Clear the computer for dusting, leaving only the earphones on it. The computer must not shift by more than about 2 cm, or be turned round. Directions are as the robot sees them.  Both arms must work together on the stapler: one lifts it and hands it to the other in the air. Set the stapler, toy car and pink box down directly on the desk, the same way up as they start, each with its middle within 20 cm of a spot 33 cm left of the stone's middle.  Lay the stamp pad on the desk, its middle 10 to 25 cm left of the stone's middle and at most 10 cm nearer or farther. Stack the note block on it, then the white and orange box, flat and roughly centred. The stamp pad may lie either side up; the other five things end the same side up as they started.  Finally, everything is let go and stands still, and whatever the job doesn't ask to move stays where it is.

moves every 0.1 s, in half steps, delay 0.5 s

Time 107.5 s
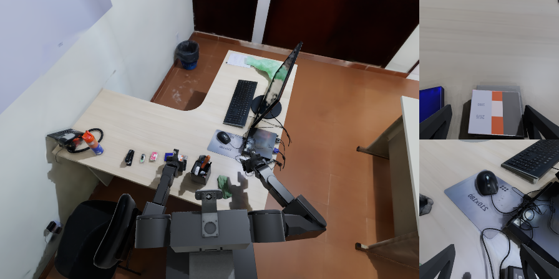C556 R552793420461551577589500545067e623770326 L456819433520558579597500476074e418797323

hold
L508500498
L518500495
L518498497
L514500497
L506510496
L502514496
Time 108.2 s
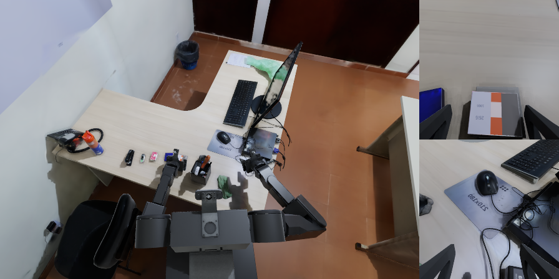C556 R552793420461551577589500545067e623770326 L456819433520557580597500476074e418797323

L502520496
L502524494
L502528494
L502530492494502502500
L502526492
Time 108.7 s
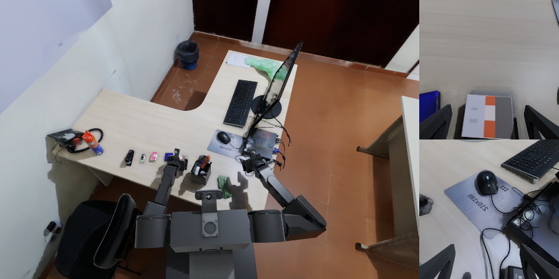C556 R552793420461551577589500545067e623770326 L458818434520556580597500476074e419798323

L502522492
L500518494
L500518494
L500518494
L500518494
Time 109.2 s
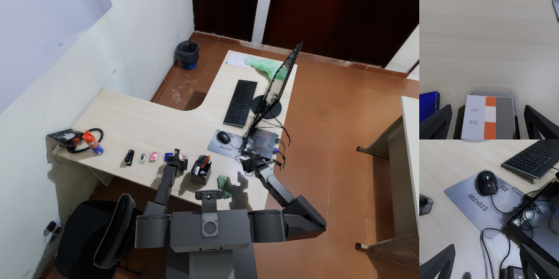C556 R552793420461551577589500545067e623770326 L458819434520556581597500476074e419798323

L500514494
L500508496
L500504498
hold
hold
hold
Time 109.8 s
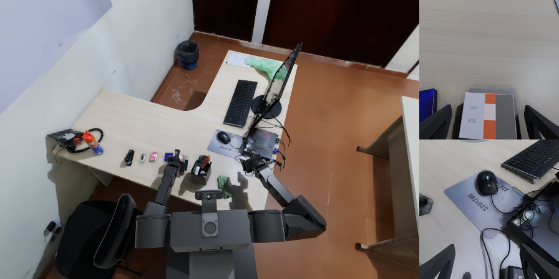C556 R552793420461551577589500545067e623770326 L458821433520557580597500476074e419798323

L500502500
L500506500
L500504500
hold
L502500500500500500460
L502500500500500500460
L500500500500500500460
L500500500500500500460
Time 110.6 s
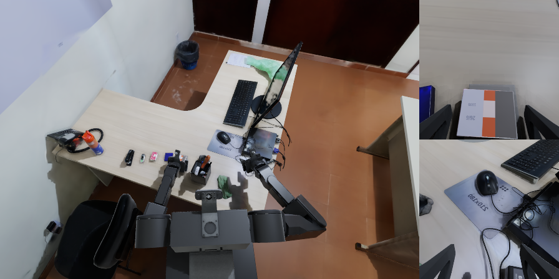C556 R552792420461551577589500545067e623770326 L458822433520557579597500475074e419798323

L500500500500500500460
L500500500500500500460
L500486500
L500474500
L488454503502496498490
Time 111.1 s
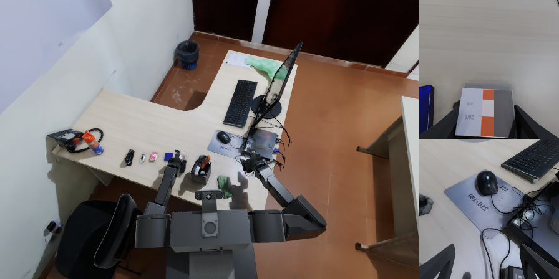C556 R552792420461551577589500545067e623770326 L458822433520557579597500475052e419798323

L474438509504492498490
L443448518508482498490
L419470522508476500490
L413492518504474500490
L417498518502476502490
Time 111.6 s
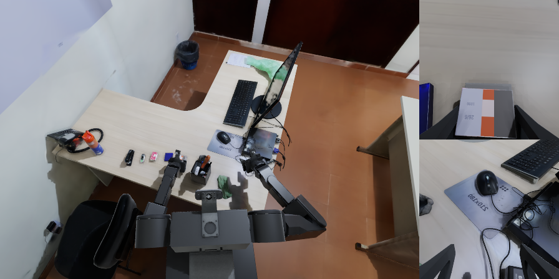C556 R552792420461551577589500545067e623770326 L458821432520560578597500475052e419798322

L429500513502482502490
L445498512502488502490
L462494508502492502490
L472492507502494502490
L478488505
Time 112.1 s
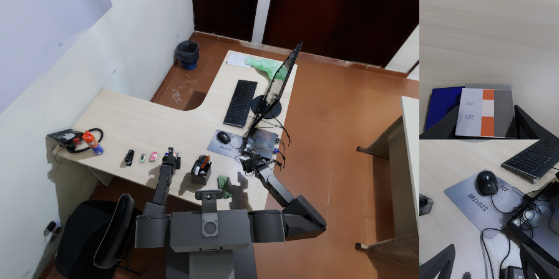C556 R552792420461551577589500545067e623770326 L446817435508558581600498492052e419798322

L480488505
L480488505
L480486505
L482488505
L486490505
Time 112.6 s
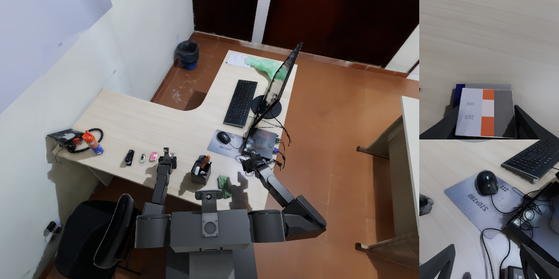C556 R552792420461551577589500545067e623770326 L441819435504558581600498497052e419798321

L492492504
L498492504
L498494504
L498496502
hold
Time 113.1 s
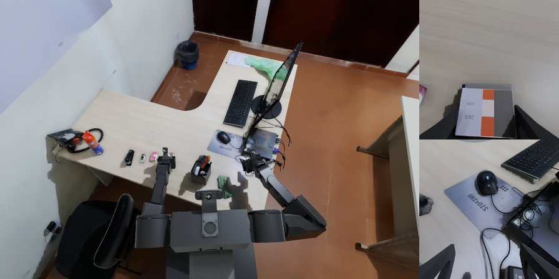C556 R552792420461551577589500545067e623770326 L439818435503558581600499498052e418798321

hold
hold
hold
L498508502
L498516504
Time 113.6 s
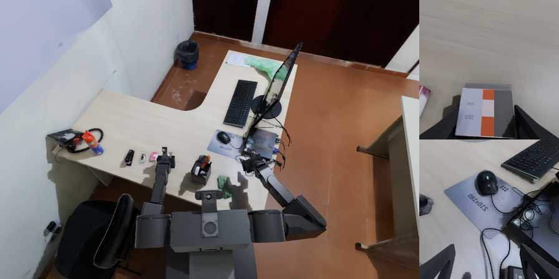C556 R552792420461551577589500545067e623770326 L439818436502558582600499498052e418798322

L498520502
L498524500
L500520500
L502518498
L502514498
L504514498
L504514498
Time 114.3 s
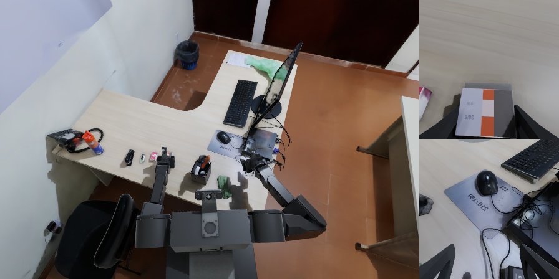C556 R552792420461551577589500545067e623770326 L438819437502557582600499499052e418797322

L504514498
L504514496
L504512496
L504512496
L504510496
L502508496
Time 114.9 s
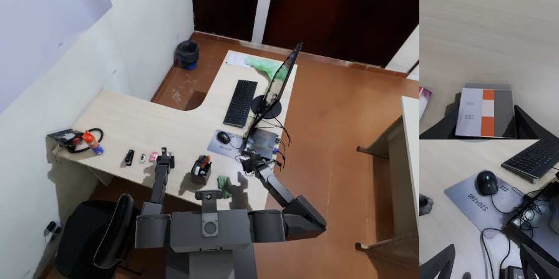C556 R552792420461551577589500545067e623770326 L437819437502556583600499498052e418797322

L500506498
L500506498
L500506498
L500506498
L500506498
L498506498
L498506498
L500506498
L500506498
L500506498
L498504498498500502531
L498502498498500502531
L500500498498500500527
L506482502504502500508
L506476504506502500500
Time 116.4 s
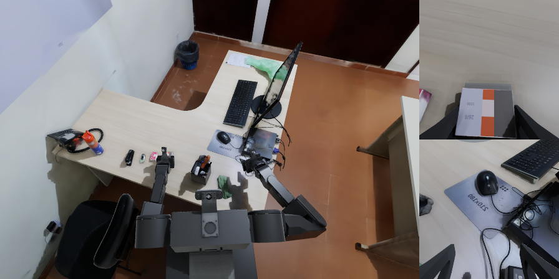C556 R552792420461551577589500545067e623770326 L437819437502556583600499498052e418797322

L506476504506502500500
L508462500506502498500
L506452496506502498500
L505434488508502500500
L499428480
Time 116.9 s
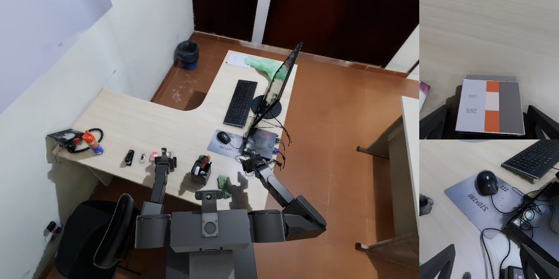C556 R552792420461551577589500545067e623770326 L436823436501559580600500499081e418797322

L494406464506500502500
L490390454506500502500
L492386454512500501500
L494394456512500501500
L495420466508500502500
L495438476508500502500
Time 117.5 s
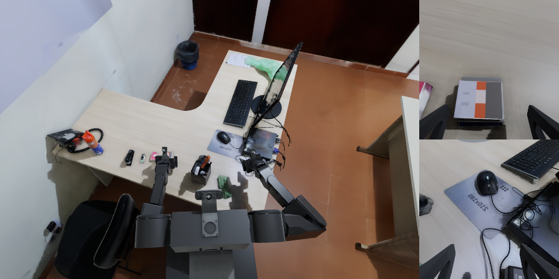C556 R552792420461551577589500545067e623770326 L439813431503561579600499498081e417798320

L492460490506500502500
L492476496
L492486498
L492486498
L492486498
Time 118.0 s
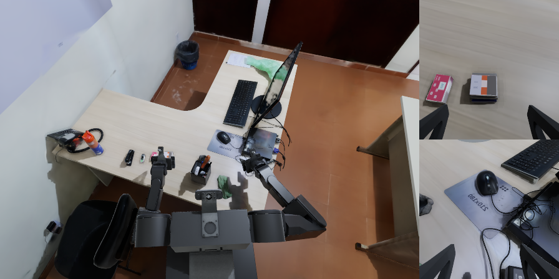C556 R552792420461551577589500545067e623770326 L439795422503559581600498498081e414797315

L492486498
L494490498
L498494498
hold
hold
hold
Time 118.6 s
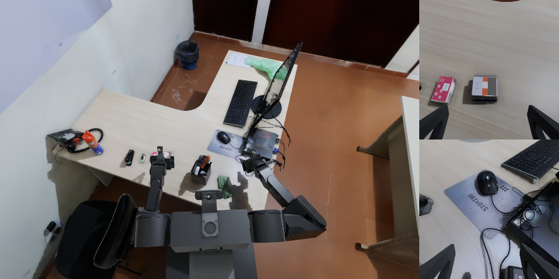C556 R552792420461551577589500545067e623770326 L438793422502558581600499498081e414797315

hold
hold
hold
hold
hold
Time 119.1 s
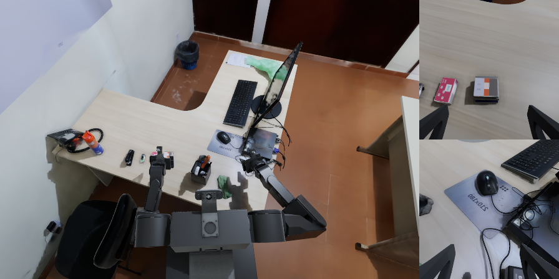C556 R552792420461551577589500545067e623770326 L438792421502557582600499498081e413797315

hold
hold
hold
hold
hold
